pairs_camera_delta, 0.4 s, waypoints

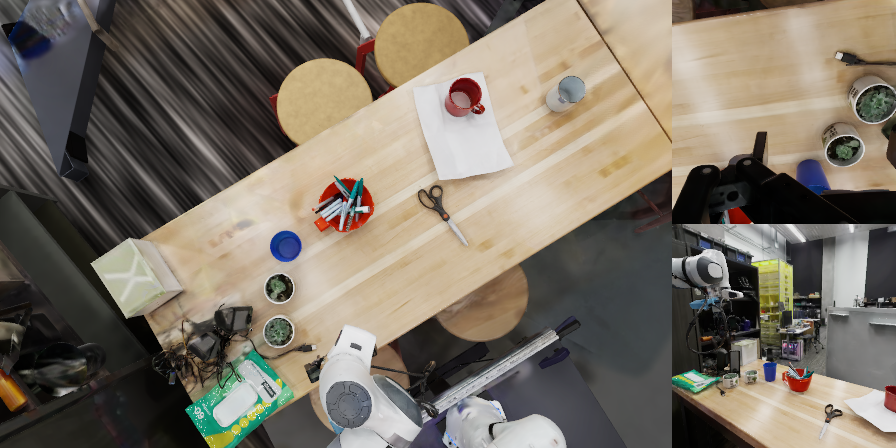R 8 272 1124, -3 1 100, -92 39 -3, 88. Camera 1439, 0 -9 -100

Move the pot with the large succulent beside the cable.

position x=-106 y=+21 z=+134 rotation rx=-2.6 ry=+0.3 rz=-13.0
